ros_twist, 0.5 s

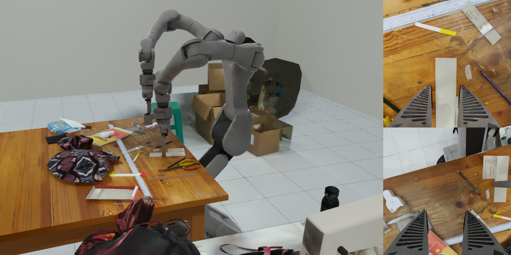R 403 -210 136, 0 1 -100, 26 97 1, 85. L 393 18 19, 0 0 -100, -26 -96 0, 63. Camera 872 1751 803, -32 -88 -34, -94 34 0

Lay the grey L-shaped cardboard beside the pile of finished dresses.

right_twist: {linear: {x: 0.000, y: 0.000, z: 0.000}, angular: {x: 0.00, y: 0.00, z: 0.00}}
right_gripper: {position: 0.086}
left_twist: {linear: {x: 0.000, y: 0.000, z: -0.006}, angular: {x: 0.00, y: 0.00, z: 0.00}}
left_gripper: {position: 0.062}
